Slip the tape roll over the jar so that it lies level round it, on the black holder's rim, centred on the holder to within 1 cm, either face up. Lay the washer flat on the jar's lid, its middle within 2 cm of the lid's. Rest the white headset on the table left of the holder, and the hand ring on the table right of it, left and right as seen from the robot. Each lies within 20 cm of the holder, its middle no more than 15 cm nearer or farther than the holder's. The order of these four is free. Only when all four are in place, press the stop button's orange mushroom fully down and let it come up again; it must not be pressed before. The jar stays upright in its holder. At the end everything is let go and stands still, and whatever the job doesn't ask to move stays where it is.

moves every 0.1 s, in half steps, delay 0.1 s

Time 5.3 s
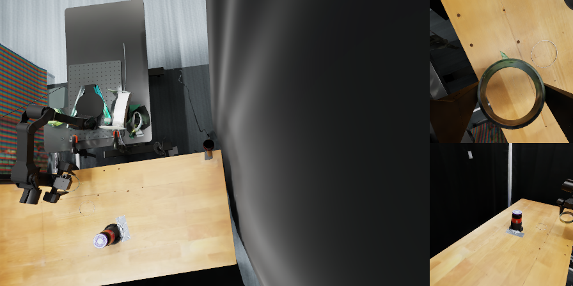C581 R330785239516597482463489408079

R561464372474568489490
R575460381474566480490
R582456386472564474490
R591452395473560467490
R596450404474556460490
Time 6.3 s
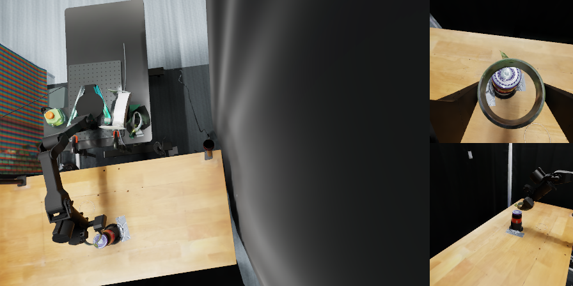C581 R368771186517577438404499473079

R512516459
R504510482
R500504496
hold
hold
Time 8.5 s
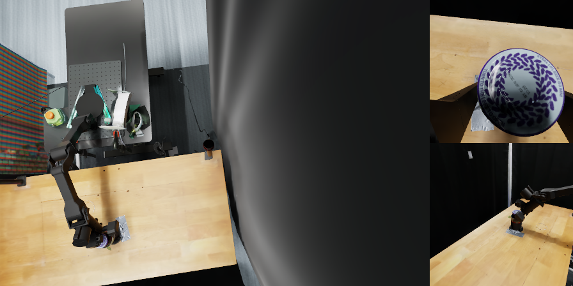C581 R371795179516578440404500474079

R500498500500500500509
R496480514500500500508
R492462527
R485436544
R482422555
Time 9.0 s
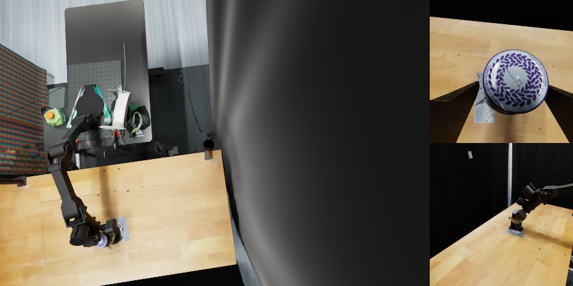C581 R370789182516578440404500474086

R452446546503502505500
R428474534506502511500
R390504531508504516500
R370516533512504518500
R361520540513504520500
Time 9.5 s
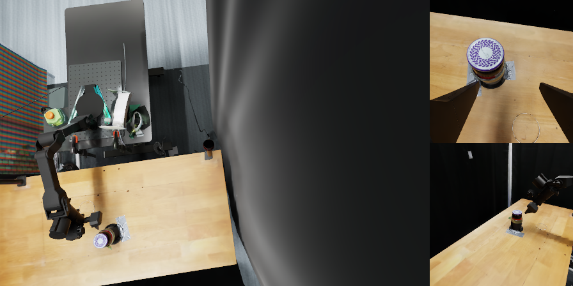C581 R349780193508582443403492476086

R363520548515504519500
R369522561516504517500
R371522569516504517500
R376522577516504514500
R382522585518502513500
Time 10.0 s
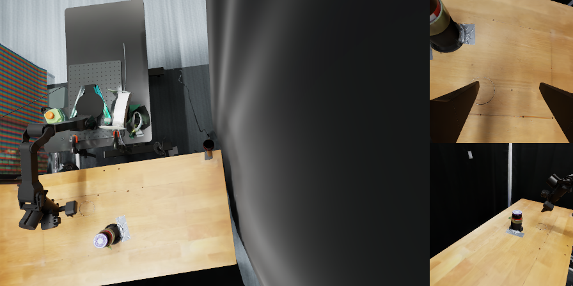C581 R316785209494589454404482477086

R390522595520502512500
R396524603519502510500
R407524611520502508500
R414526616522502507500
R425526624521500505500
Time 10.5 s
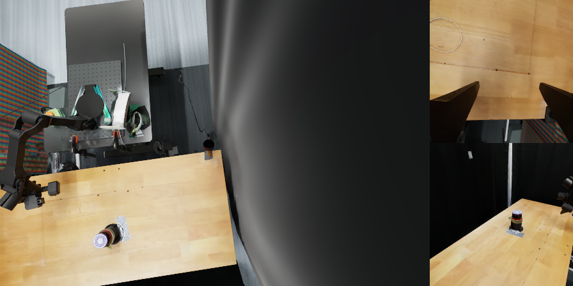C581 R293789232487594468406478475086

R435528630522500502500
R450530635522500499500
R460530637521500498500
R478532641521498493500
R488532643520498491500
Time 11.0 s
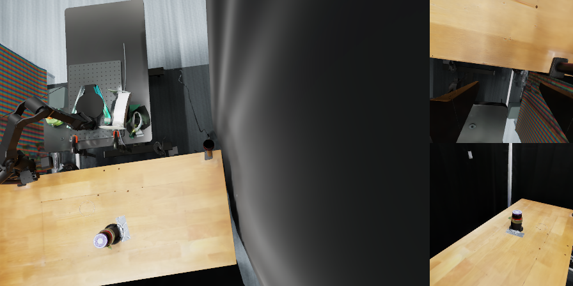C581 R280797269487598487406484471086

R505534642519500490500
R519534642518498488500
R534532623515498485500
R538528605510498485500
R533520571506498490500
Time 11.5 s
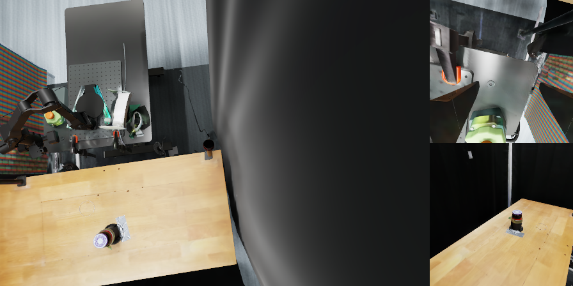C581 R285804301498600500405498469086

R524514549505500493500
R513506520
R504502507
hold
hold
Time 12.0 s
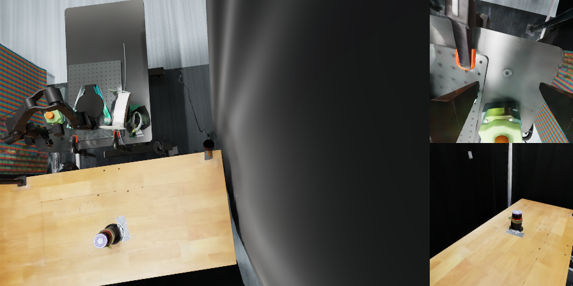C581 R288806307502600501405502468086

hold
R500524500500502500466
R498550501500502500466
R501560502500500500480
R501556502
R501540502500500500507
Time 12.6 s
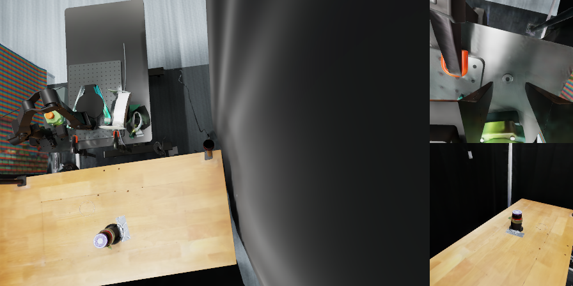C581 R288815307501600501405502469050

R501526502
R500510500
hold
hold
hold
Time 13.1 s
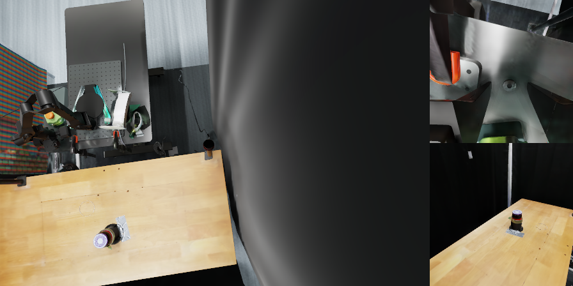C581 R288819307501600501405502469051

R500502500499500498460
R500504500499500498460
R501502502500500500462
R504502503502500499484
R503502501502500499486
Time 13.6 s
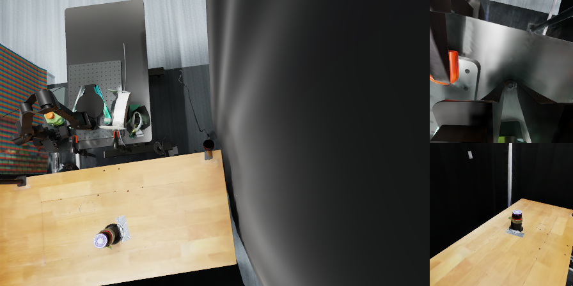C581 R288819307501600501405501469015

R502502499500500500486
R502502499500500500486
hold
hold
hold
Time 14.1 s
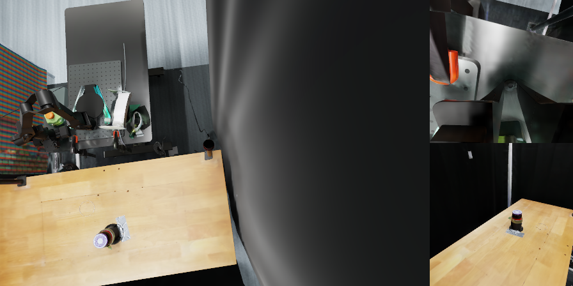C581 R288819307501600502405501468015

hold
R499476498
R498452496
R484426466496502505490
R474414439494502510490
R467424400488502516490
R468444376485502515490
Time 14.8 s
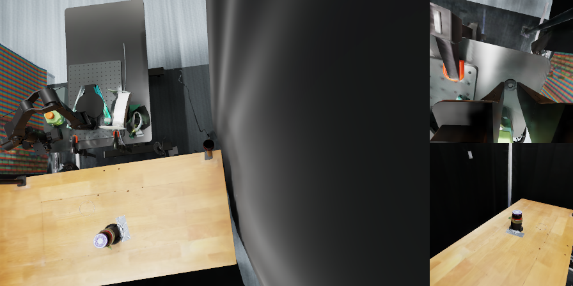C581 R284805298497600499405497469015

R483454362482502512490
R496456360481502510490
R516456360479502507490
R528458361480502504490
R544458366479500502490
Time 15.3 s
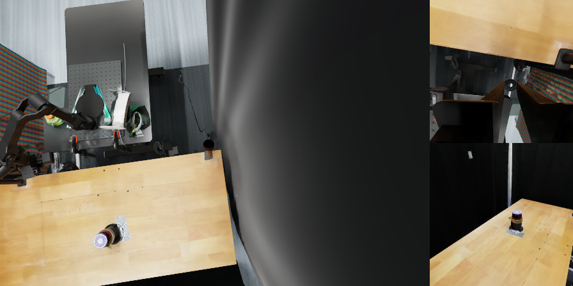C581 R283794264487598484406483472015

R555458369478500501490
R569460375478500498490
R579462381479500495490
R589464391480500492490
R597462396479498491490
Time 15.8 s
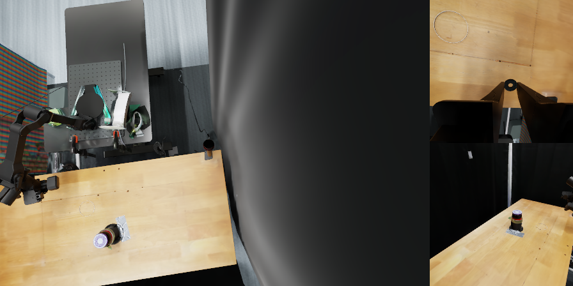C581 R299785232488594467405479475015

R606462405480498488490
R612464413482498487490
R622464423483496484490
R626464431483496484490
R630466442484498483490
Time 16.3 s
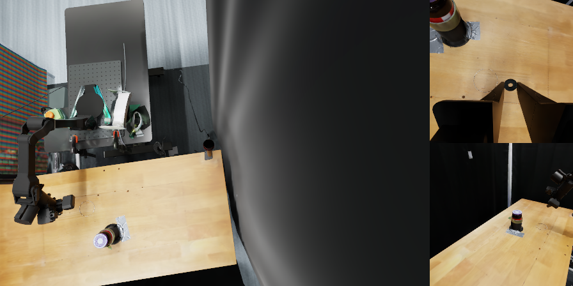C581 R330775208499587451404486476015

R634466449485498481490
R635474446488496482490
R630478438490496481490
R608496422492496486490
R586514411494498489490
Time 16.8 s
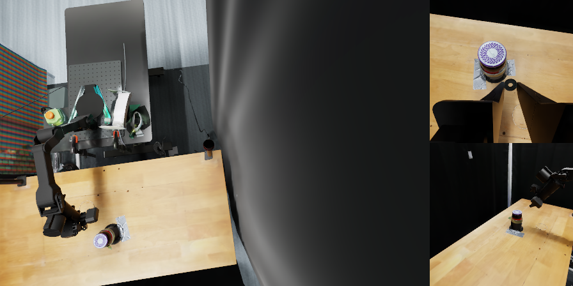C581 R360770195512581443403497474015

R551530425
R525536446501500497490
R507532471503500501490
R501526488
R498516496
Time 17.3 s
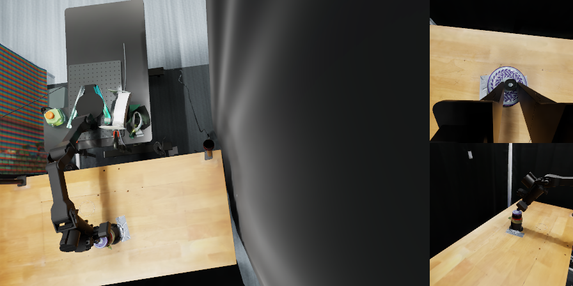C581 R369778181515581443403499474015

R499506498
hold
hold
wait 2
R498498501502500499540
R501500502502500499540
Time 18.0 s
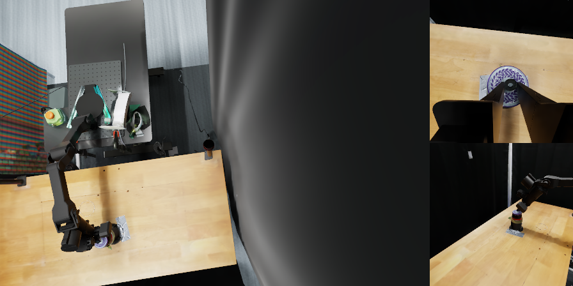C581 R369779181515581443403499474019

R498484517500500500540
R493474533500500500540
R508452566500486504527
R526440591502472508518
R553444608500454513500
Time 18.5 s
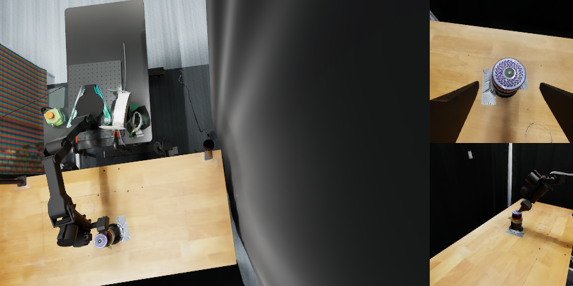C581 R371770192518581445406497466088

R566454612500444516500
R569462617499438519500
R565464622499436519500
R553466626497436515500
R549468630496434514500
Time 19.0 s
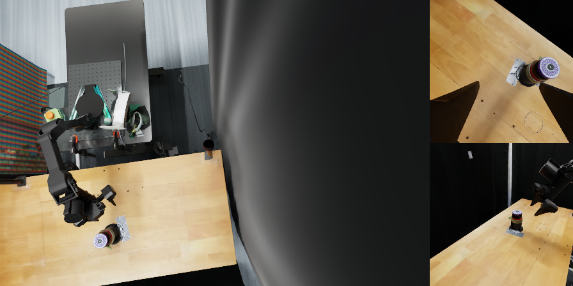C581 R386760218531584456433486427086

R537470634494434514500
R531472635493434513500
R521478638492432511500
R513482640491432509500
R505486642490430510500
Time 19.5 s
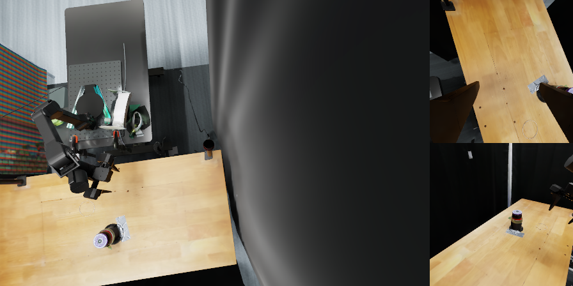C581 R395752255545586475493476403086

R498488641489430508500
R489496642490428507500
R487500641491426505500
R483510643491422505500
R480516642491420505500
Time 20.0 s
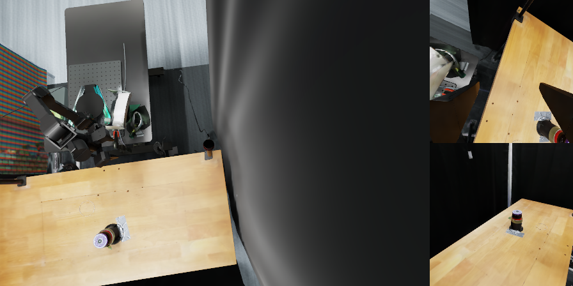C581 R393750291549587498553469421086

R477524639495418507500
R474528638496414509500
R474530618498422508500
R476528599498432510500
R482522568499452507500
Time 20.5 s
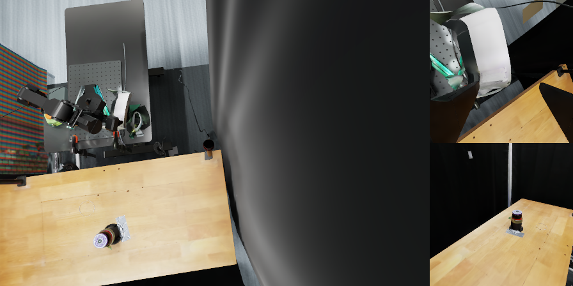C581 R388756320537590524591471469086

R487514548501466506500
R494508519500486504500
R497500506
hold
hold
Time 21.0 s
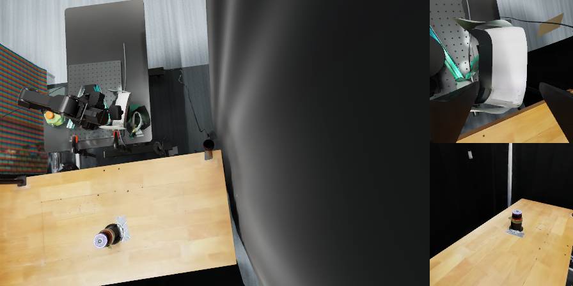C581 R386759328528591530596474488086

hold
R503514514502500512500
R504532529503498528500
R497546533504498537500
R490550528505500536500
R493552522504500525500
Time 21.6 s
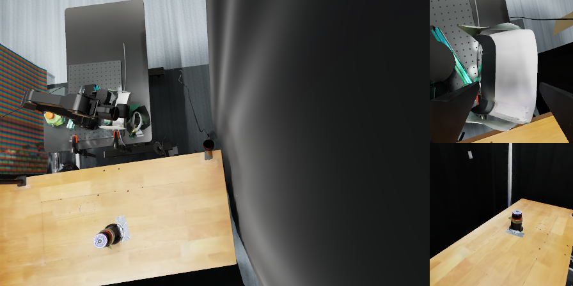C581 R386767334508594533599495488086

R499552519501500515500
R502544517501500506500
R505534513
R504518507
R501506502
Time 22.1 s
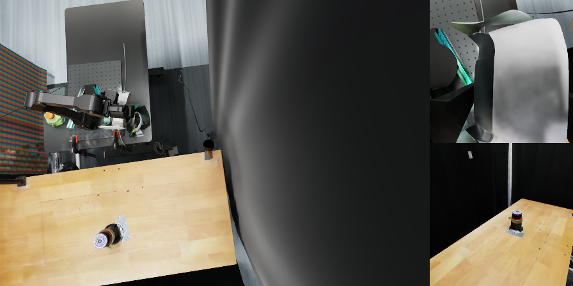C581 R386776337502594533599502488086

hold
hold
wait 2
R500500500500500500460
R500498500500500500460
R500498500500500500460
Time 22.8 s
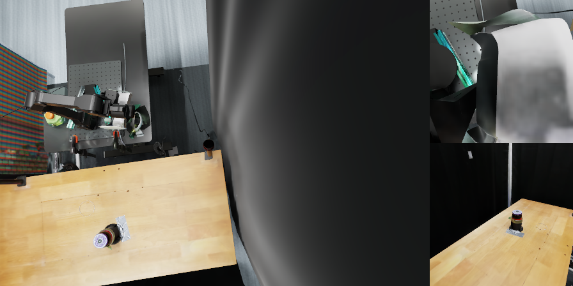C581 R386777338502594533599502488075

R500498500500500500460
R501476497499500498460
R501454493500500496460
R512438462498512483490
R518436436495524473490
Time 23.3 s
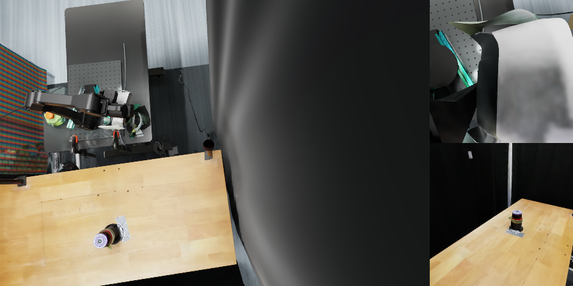C581 R387771336505594533599499487075

R544456409494556485490
R564480395500582500490
R568496385505596509490
R560502379506598508490
R550506372507596505490
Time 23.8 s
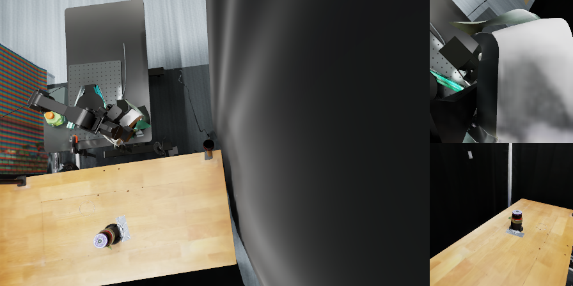C581 R400764308526595519569495428075

R541508365507596505490
R530508360508596502490
R520512358510596502490
R504514355511594499490
R494516353510592497490
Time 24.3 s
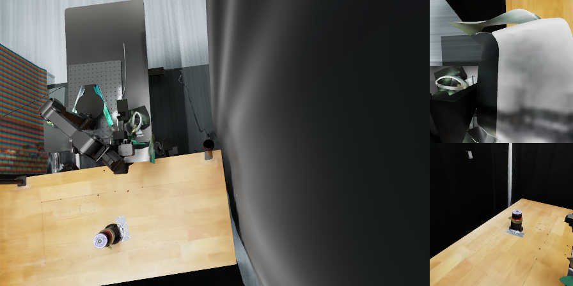C581 R407768273532595501492503400075

R482518356509592495490
R473520356508590494490
R462522360507588492490
R456524362506584490490
R460540365506574490490
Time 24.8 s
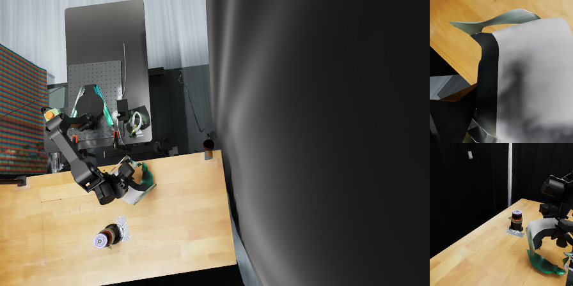C581 R398775237529594482425511434075

R465552367504566491490
R483572378502550492490
R495586389502538495490
R509588416500522496490
R516580437499510498490
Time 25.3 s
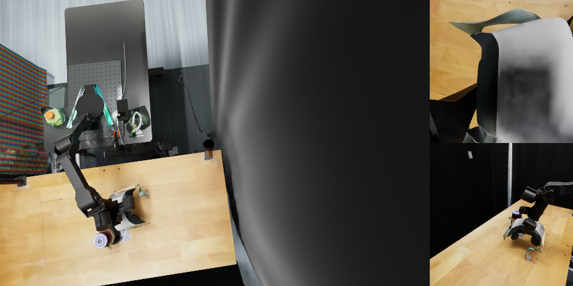C581 R394793211524594474406516469075

R513560466
R509540484
R504526495
R501520497
R501508497
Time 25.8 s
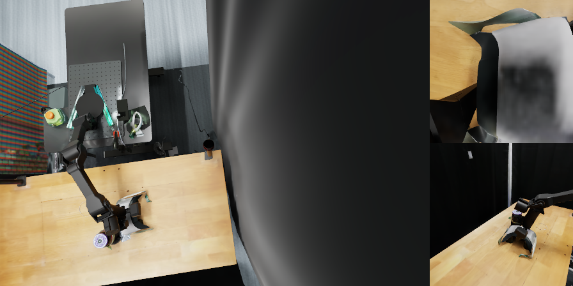C581 R396806205525593473406517471075

hold
hold
hold
hold
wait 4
R498500501500500500514
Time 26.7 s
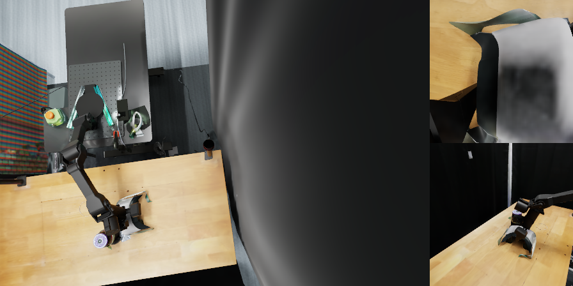C581 R396806204525593473406517471075

R498500501500500500512
R495480507500500500512
R490460515
R478424523
R471402531
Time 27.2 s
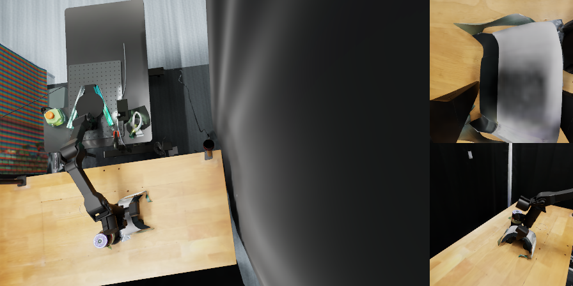C581 R394800207524593473406516471086

R481406549503504496500
R492424566508510494500
R503448598517520489500
R510458621522526486500
R505470633524528485500
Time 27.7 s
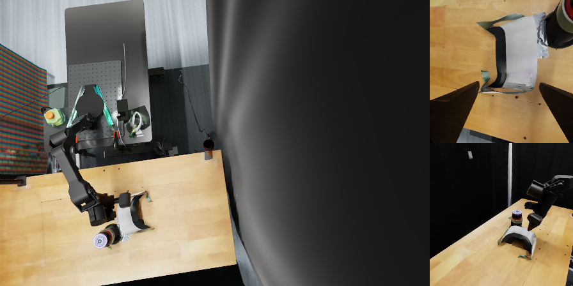C581 R393781226527594478404524485086

R498474637525528487500
R490486639526528489500
R488494640527528490500
R486512639531528495500
R485522637533526498500
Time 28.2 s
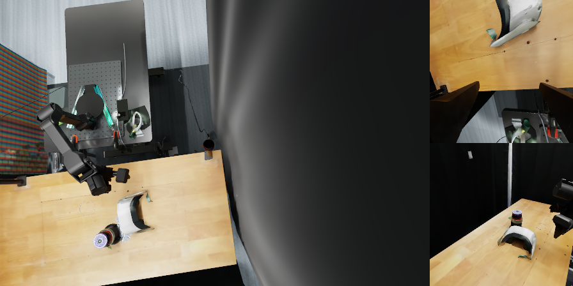C581 R391777261531595491406532514086

R484538636533522503500
R485544633535520506500
R482556628536518512500
R480560624536516517500
R480556608531510520500
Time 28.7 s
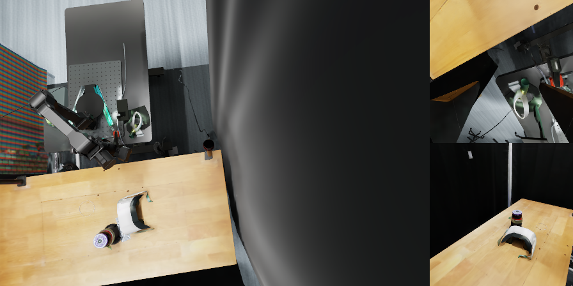C581 R388787290525596512409519536086

R482550594526508520500
R485536565520504516500
R487524543514502513500
R494510519506502506500
R498504508
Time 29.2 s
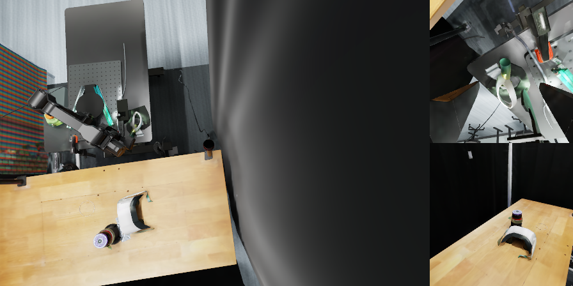C581 R384796308512595528409499542086

hold
hold
hold
R505520504500504500462
R511542508500508500462
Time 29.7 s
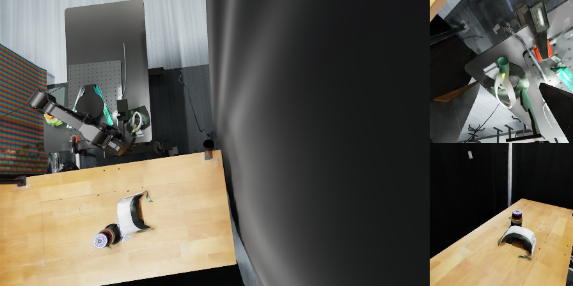C581 R384798309512595528410499543072

R514562513500510500476
R516568512502510499500
R510562515502506499511
R508550514
R507540512
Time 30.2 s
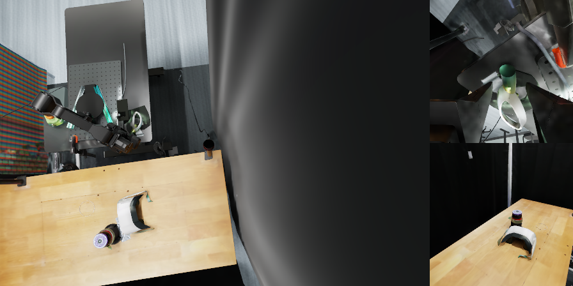C581 R387812312514595527413499548047

R505534509
R503520505
R499508503
hold
hold
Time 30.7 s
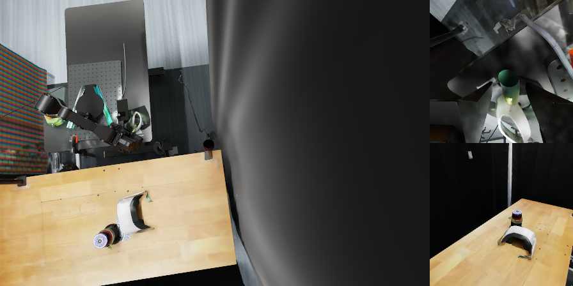C581 R387817313514595527413499549047

R500500500501500502460
R500498500501500502460
R502498499500500500467
R502498499500500500479
R502480487500500500479
